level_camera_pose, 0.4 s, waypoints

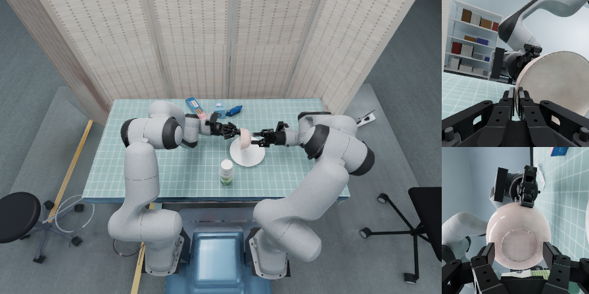R 179 1019 650, -100 0 -2, 0 100 -5, 62. L 107 1035 702, 98 -6 -20, -20 -26 -95, 5. Camera 1188, 0 86 51, 100 0 0
R545755412400500498500600495062 L527759425598494480480474405005

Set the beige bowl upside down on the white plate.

R542754412400500498500600495062 L527759425598494480480475405000
